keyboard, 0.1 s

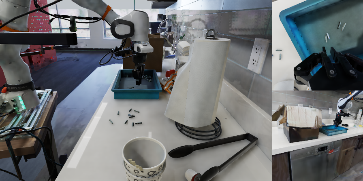R 14 312 845, -1 100 0, 35 0 94, 21. Camera 380, 0 39 92, 100 0 0

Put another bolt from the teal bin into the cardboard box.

> f3 s1 x1
